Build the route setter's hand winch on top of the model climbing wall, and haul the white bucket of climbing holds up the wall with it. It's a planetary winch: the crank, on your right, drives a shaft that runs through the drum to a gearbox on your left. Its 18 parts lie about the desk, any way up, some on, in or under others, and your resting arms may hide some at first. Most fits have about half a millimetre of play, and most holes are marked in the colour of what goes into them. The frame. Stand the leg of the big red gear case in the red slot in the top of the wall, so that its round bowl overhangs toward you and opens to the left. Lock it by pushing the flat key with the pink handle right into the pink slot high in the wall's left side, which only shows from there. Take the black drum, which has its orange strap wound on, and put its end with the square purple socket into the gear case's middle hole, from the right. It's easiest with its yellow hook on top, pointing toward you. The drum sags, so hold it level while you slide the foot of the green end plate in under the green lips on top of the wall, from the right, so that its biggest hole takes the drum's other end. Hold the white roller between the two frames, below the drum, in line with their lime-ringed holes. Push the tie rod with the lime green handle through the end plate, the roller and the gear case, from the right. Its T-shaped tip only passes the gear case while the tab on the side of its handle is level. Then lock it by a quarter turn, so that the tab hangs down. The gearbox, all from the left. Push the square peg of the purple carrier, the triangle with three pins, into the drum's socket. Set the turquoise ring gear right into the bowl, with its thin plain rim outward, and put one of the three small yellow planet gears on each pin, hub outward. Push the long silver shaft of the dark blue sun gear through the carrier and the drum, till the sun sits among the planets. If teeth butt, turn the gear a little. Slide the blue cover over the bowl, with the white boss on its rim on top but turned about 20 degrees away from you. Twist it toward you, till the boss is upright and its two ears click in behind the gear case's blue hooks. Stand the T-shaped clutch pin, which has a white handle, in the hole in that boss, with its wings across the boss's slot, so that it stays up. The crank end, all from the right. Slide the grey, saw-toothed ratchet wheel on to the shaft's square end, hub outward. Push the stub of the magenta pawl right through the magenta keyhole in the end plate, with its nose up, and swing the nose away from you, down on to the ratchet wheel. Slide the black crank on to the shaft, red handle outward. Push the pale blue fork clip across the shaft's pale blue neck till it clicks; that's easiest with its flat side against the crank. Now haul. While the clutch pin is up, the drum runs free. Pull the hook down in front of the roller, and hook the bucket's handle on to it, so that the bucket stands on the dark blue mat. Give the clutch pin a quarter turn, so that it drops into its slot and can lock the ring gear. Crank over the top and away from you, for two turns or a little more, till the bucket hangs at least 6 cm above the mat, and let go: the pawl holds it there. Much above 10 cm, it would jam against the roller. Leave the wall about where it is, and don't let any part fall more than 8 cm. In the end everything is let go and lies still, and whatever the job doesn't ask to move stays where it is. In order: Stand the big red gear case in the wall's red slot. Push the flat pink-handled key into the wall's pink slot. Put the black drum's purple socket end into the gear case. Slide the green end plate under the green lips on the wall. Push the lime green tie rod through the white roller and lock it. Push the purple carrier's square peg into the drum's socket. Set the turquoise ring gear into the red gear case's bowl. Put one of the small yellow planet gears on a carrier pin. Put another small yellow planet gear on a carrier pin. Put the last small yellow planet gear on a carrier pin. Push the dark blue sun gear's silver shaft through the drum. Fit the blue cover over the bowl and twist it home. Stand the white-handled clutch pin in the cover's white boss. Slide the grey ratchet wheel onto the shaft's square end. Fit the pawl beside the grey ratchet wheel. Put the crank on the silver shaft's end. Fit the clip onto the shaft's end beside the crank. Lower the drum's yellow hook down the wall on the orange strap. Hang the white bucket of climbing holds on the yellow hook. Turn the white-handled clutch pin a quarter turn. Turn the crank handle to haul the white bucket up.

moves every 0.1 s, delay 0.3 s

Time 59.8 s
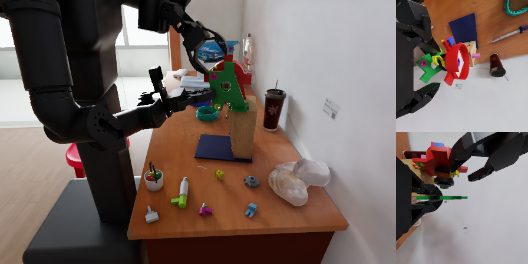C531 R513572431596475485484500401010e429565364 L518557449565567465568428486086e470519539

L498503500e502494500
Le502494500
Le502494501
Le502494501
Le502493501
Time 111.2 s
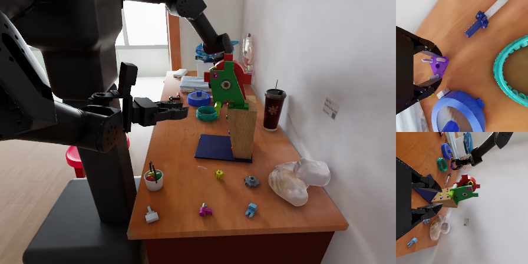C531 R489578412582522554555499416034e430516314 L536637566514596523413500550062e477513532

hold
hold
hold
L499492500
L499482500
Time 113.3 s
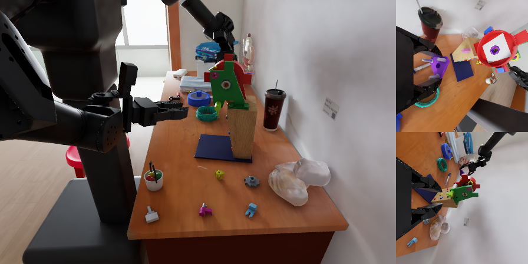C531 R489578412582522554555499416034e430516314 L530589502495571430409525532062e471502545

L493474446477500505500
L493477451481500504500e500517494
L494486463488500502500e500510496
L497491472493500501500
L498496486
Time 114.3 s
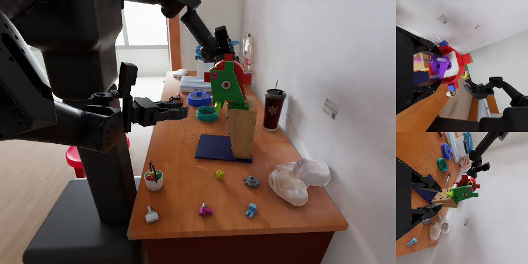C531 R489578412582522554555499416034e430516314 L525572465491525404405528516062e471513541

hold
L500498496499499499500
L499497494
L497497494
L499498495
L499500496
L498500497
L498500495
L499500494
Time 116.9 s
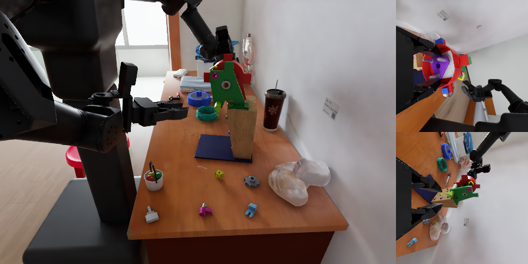C531 R489578412582522554555499416034e430516314 L524571460490525404403521515062e472510541

L500499497497500491500
L500499496498500492500
L500499495498500493500
L499498495499501497500
L499499494499501501500
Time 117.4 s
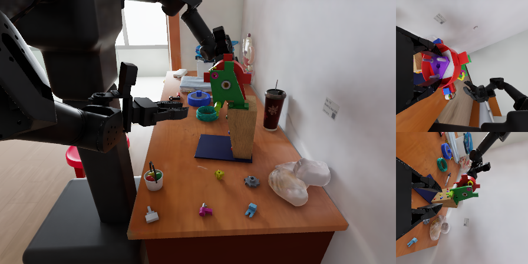C531 R489578412582522554555499416034e430516314 L524571459494525403406532514062e472511540

L498499495500501505500
L497499496500500508500
L498499497500500506500
L498500499
hold
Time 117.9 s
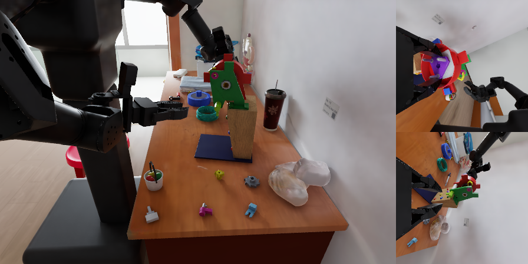C531 R489578412582522554555499416034e430516314 L524571458493525403406532515062e473511540

L499500498
L499500498
L499500498
L499500498
L499500498
L499500498
L499500498
L499500498
L499500498
L499500498
L499500499500500504500
L498500499501500508500
L498500499500500506500
L498500499500500503500
L498500499499500499500
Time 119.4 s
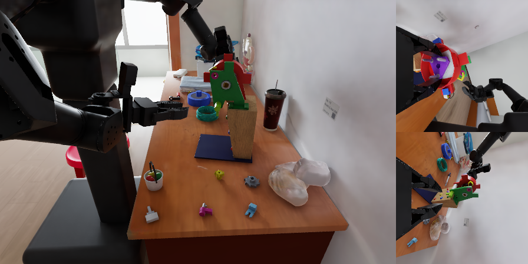C531 R489578412582522554555499416034e430516314 L524571458492525404404525515062e473510540

L498499499499500496500
L499499499498500493500
L499499499498500491500
L499499497497501491500
L500498497497501493500
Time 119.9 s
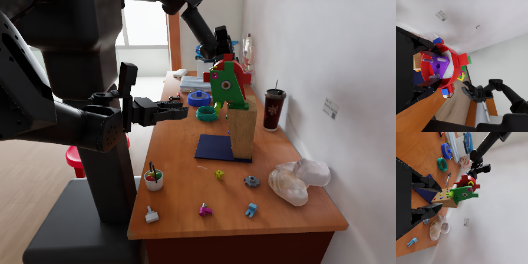C531 R489578412582522554555499416034e430516314 L524571458492525404405526515062e472510541

L500499497498500497500
L500499497499500501500
L499499498500500505500
L498499498501500508500
L499499498501500505500
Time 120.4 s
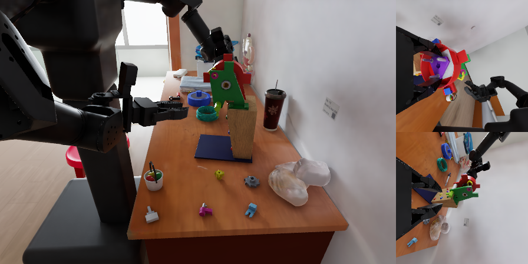C531 R489578412582522554555499416034e430516314 L524571458494524403408536514062e472512540

L499499499
hold
hold
L499499498
L499499498
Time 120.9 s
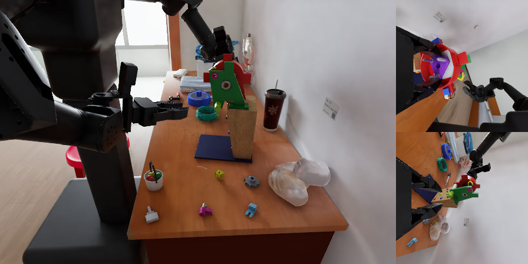C531 R489578412582522554555499416034e430516314 L524571458493525404406529515062e473510540

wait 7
L499499498500500504500
L499499498500500508500
L498500498500500507500
L498500499500500504500
L498499499499500499500
L499500499499500495500
L499499498498500492500
L499499498497500491500
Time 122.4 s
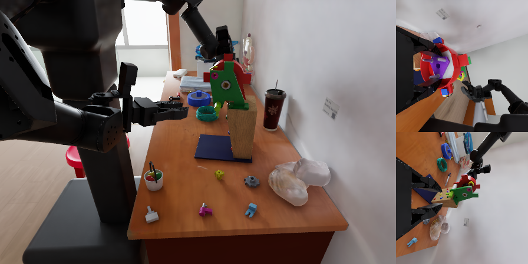C531 R489578412582522554555499416034e430516314 L524571458491525404404522515062e473510540

L500499498497500492500
L500498498498500493500
L500499498499500497500
L500499497499500501500
L499499498500500505500
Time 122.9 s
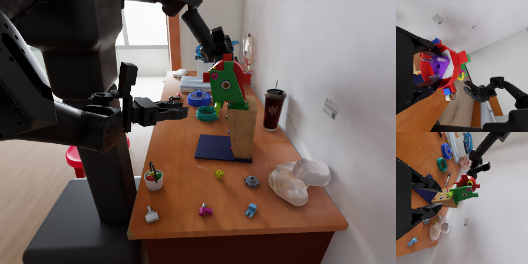C531 R489578412582522554555499416034e430516314 L524571458494524403407535514062e472511540

L499499498500500508500
L499499498500500506500
L499499498
hold
hold
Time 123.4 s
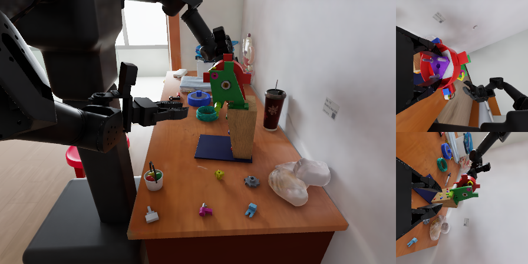C531 R489578412582522554555499416034e430516314 L524571458493524403406529515062e473511540

hold
L499499499500500505500
L499500499501500510500
L499500499501500509500
L498499499501500507500
L499500499500499504500
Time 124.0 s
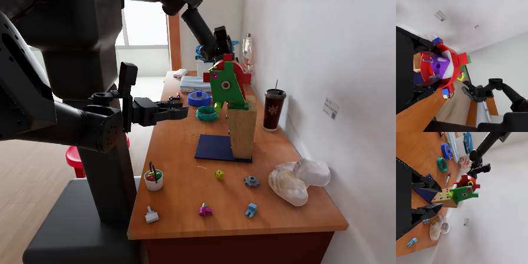C531 R489578412582522554555499416034e430516314 L524571458491525404404522515062e473510540

L499500499499500500500
L499500499499500495500
L499499498498500491500
L500499499497500489500
L501499498497500488500
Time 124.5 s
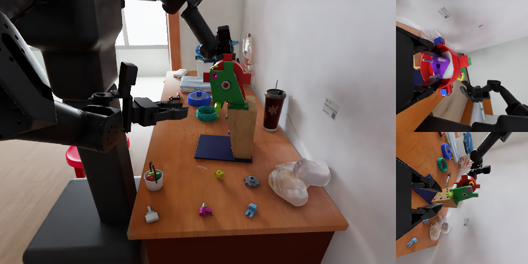C531 R489578412582522554555499416034e430516314 L523571458490525404403518515062e473509541

L501499498497500489500
L501499498497500490500
L501499498498500493500
L501499498499500497500
L500499498500500501500
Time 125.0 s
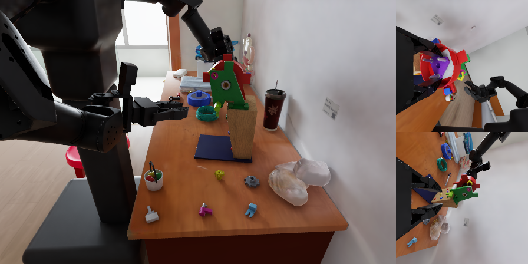C531 R489578412582522554555499416034e430516314 L524571458495524403408538514062e473511540

L500499498500500505500
L499499499500500509500
L499499499501499511500
L499499499501499507500
hold
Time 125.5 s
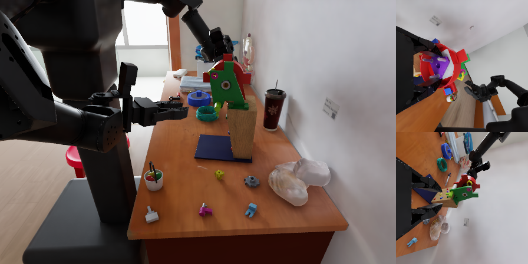C531 R489578412582522554555499416034e430516314 L524571458494524403408537515062e473512539

hold
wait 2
L499499499500500507500
L499499499501500514500
L498499499501500514500
L498499499501500510500
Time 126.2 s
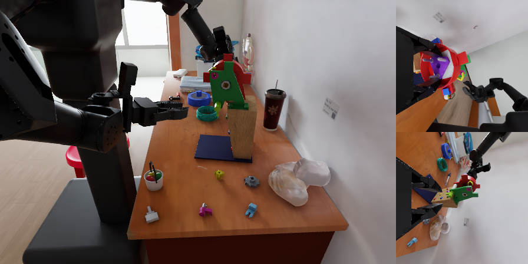C531 R489578412582522554555499416034e430516314 L524571458492525403405528514062e473510540

L499500499500500504500
L499500499500500499500
L499500499499500493500
L500499499498500488500
L501499499496500485500
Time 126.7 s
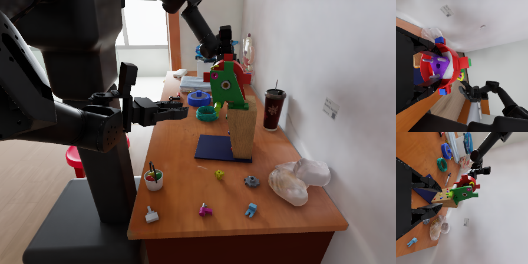C531 R489578412582522554555499416034e430516314 L523571458489525404402512515062e473508541

L501499499496500483500
L501499499497500485500
L502499499497500486500
L501499498497500491500
L501499499498500496500
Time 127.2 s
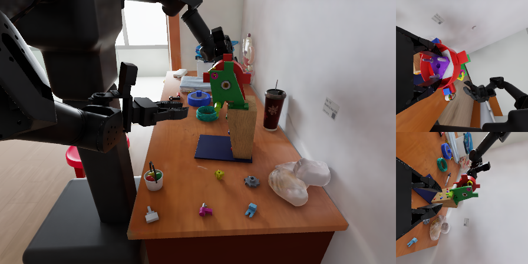C531 R489578412582522554555499416034e430516314 L524571458495524403409538514062e473512540

L501499499499500502500
L501499499500500507500
L499499499502499512500
L498499499503499515500
L498499499501500509500e497497506
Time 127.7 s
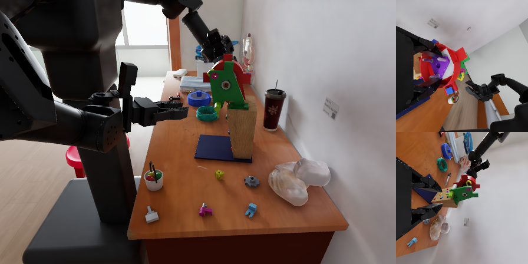C531 R489578412582522554555499416034e430516314 L524571458496522403411543514062e473513539

Le497503503
hold
hold
hold
L499499500499499501500
